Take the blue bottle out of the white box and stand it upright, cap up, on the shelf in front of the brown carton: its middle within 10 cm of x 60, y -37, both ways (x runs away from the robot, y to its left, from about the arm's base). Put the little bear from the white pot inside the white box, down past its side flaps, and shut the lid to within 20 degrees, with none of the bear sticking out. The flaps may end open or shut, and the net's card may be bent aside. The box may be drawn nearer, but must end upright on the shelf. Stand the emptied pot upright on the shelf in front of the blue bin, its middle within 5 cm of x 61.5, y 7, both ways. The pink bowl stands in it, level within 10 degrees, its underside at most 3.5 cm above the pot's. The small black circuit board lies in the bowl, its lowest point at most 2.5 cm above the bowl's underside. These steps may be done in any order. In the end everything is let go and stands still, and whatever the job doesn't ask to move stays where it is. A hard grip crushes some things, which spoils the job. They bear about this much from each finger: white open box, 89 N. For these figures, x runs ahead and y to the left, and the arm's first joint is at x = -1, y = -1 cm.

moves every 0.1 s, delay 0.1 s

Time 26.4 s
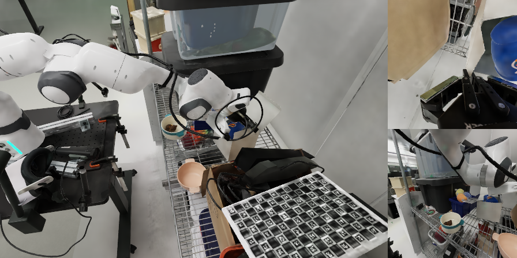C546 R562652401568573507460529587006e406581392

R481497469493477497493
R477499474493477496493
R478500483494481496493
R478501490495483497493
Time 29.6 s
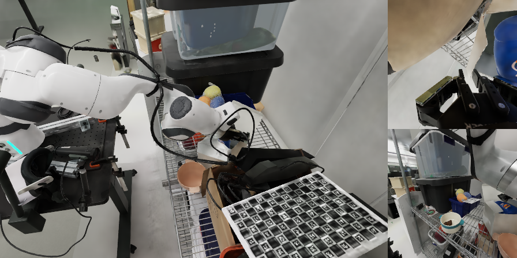C546 R549654389567569528432542560024e400573367

R498501499
R498501500
R498500500
hold
R491486502
R484471503
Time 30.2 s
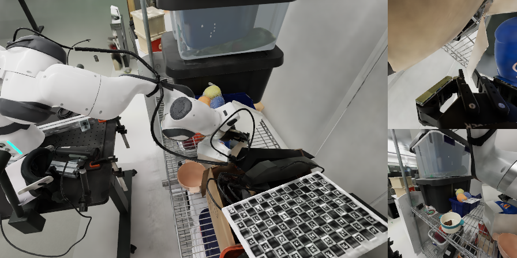C546 R549653389567569528432542560024e399572367

R474467504500500507500
R463467504501500513500
R453476503502501520500
R447483502502502525500
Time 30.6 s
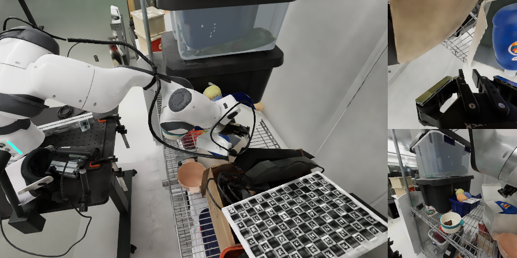C546 R546645391562572530428537559024e397565366

R443490500502503528500
R442495499502504529500
R442499497502504529540
R443501496501505529540
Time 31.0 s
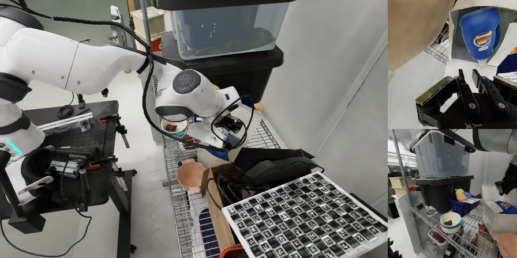C546 R533643393541584535421514560027e394555366

R444503496501505528540
R449504496500505526540
R461502495499505520532
R468503494499505518523
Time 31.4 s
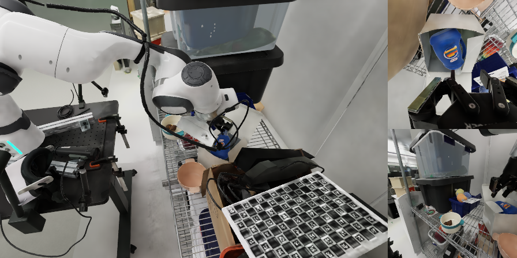C546 R519644395519591538420492560063e392550367

R474504493499505517514
R477505493499505517505
R484504494498505514500
R491506495498505511500
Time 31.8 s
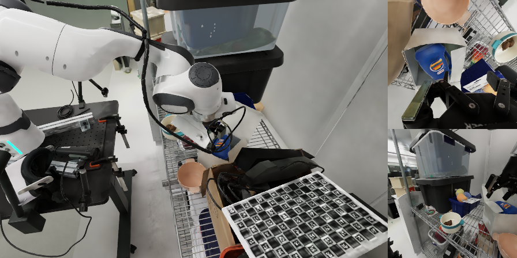C546 R511645394506592539423479560077e393550368

R497509495498505510500
R500512495498505509500
R502513495499505509500
R503513495499505508500
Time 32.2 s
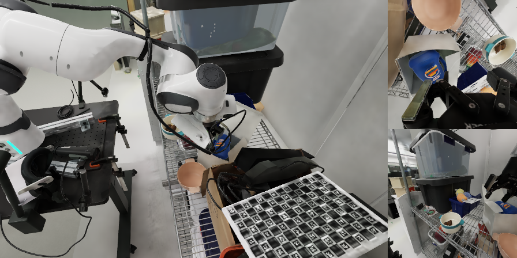C546 R509647395498592539425473560077e395553369

R503512494498504508500
R504509494498504506500
R504506494497504504500
R504504494497505503500
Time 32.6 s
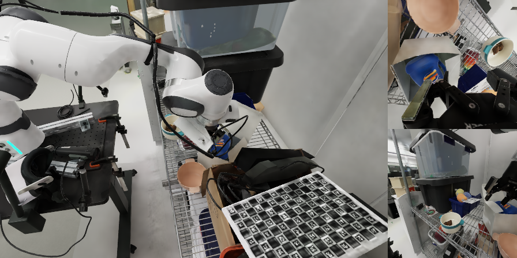C546 R509649395494591541426469559077e397558370

R503502493497505503500
R501502493496505503500
R501502493496504502500
R501502495497503502500
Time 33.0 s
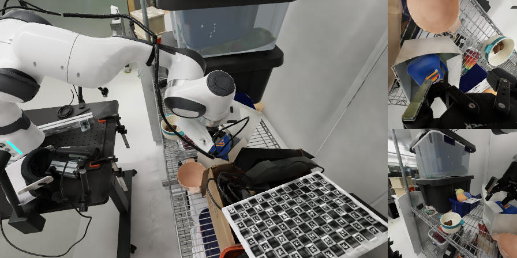C546 R510650394494591540427468561077e398559371

R500502496498502501500
R500501497
R499501498
hold
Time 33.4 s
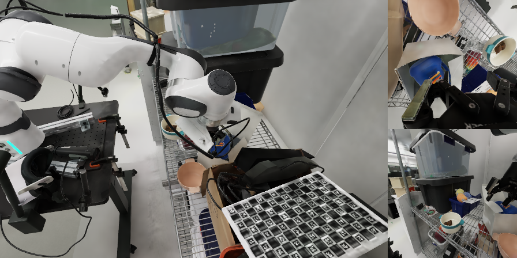C546 R510650394494592539429469563077e398559372

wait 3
R498504496500498500500
R497509493500496500500
R496515493500496500500
R497519495500496500500
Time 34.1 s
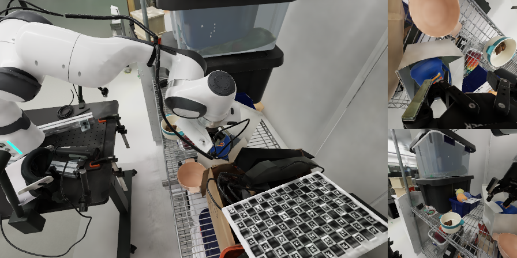C546 R510651393493592538429468563077e398560371

R497520498500497499500
R497517501500497499500
R499513501500497498500
R499511502499498497500
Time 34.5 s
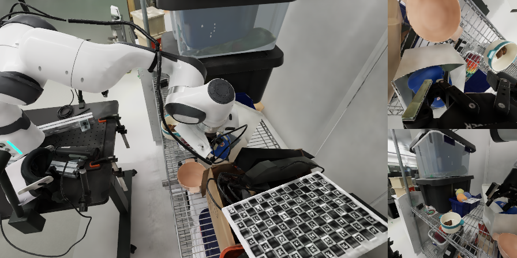C546 R508656393491592539429467562077e399561371

R499510502499498497500
R498511503499498497500
R498509502499498497500
R498508501499498497500
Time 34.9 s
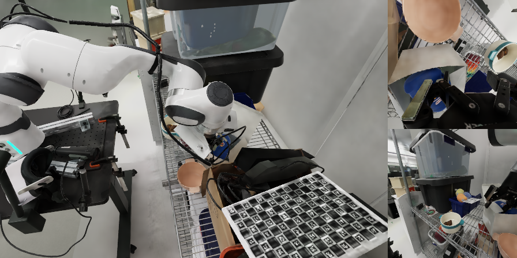C546 R507658394491592539429467562077e399562371

R497507501499498497500
R498505499499498497500
R498504498499498498500
R498502497499498498500
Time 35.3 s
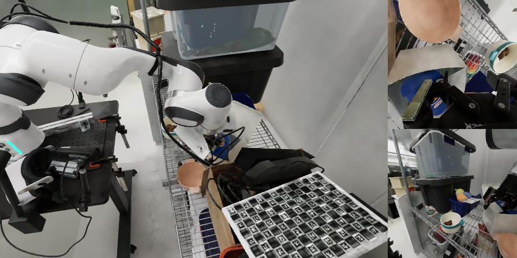C546 R507660395491592539429467562077e399562371

R499501497499498498500
R499501498499498498500
R499501498499498498500
R499501498499498498500
R498500498
R498499498
